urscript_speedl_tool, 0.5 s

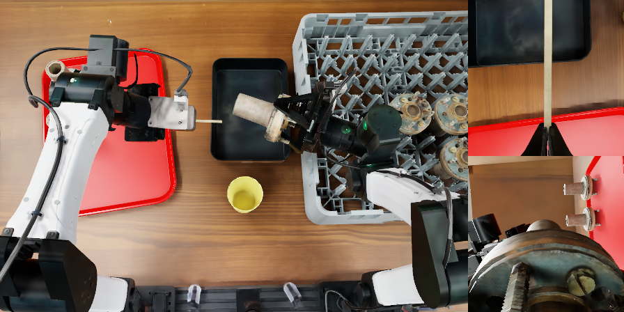R 87 695 300, -94 2 33, 1 100 -5, 93. L -123 712 298, 45 87 21, -4 25 -97, 4. Camera 909, 0 95 30, 100 0 0

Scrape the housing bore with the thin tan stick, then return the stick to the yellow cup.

speedl(in_tool([0.000, 0.000, 0.000, 0.00, 0.00, 0.00]), a=5) # right
rq_move(113) # right
speedl(in_tool([0.031, 0.120, 0.042, 0.10, -0.03, -0.55]), a=5) # left
rq_move(255) # left
